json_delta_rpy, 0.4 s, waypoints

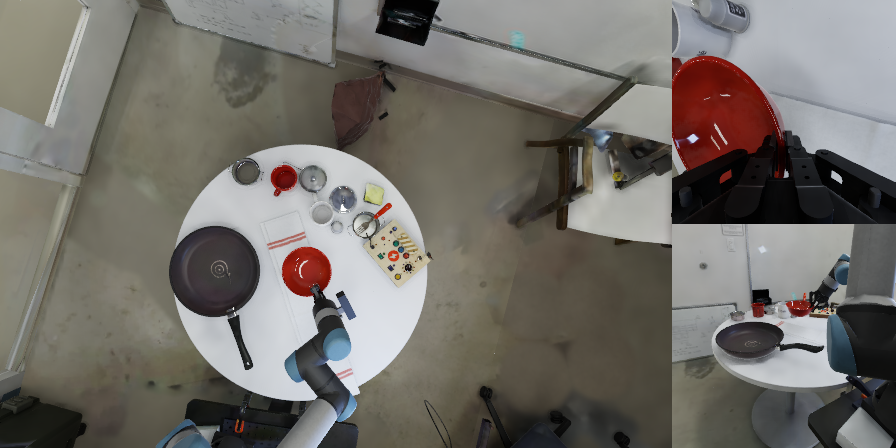R 619 -123 130, 34 34 -88, -64 -60 -48, 6. Camera 777 -140 1508, 5 1 -100, 28 -96 0

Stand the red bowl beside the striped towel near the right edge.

{"arm": {"position": {"x": -92.9, "y": -175.9, "z": -6.1}, "rotation": {"roll": -0.2, "pitch": -0.3, "yaw": -16.4}, "grip": 0.00}}
